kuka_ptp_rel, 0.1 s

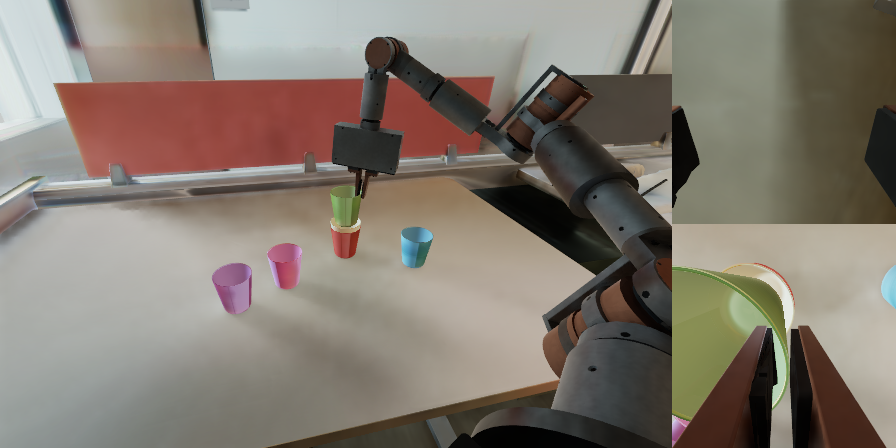R joints 20 38 11 -60 92 115 77, 650 -498 182, 5 7 -100, -81 -59 -8, 6. L joints -63 -91 92 -99 14 50 -20, 439 501 -473, 40 9 -91, 1 -100 -9, 72. Torso joints 232. Base. Head -36 29. Camera 129 -41 476, 70 -52 -48, -59 -81 0

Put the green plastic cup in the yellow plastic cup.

R: PTP_REL {A1 -0.54, A2 -0.30, A3 -0.12, A4 -0.60, A5 0.13, A6 -0.60, A7 0.25}
R: GRIP(1.8)
L: GRIP(71.4)
